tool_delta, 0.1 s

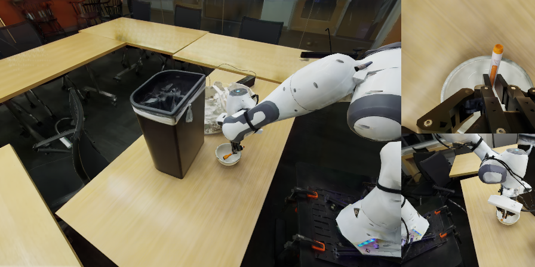R 159 750 640, 8 100 1, 22 -1 -98, 9. Camera 822, -1 70 71, 100 2 0

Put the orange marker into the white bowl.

R496496505501496499491
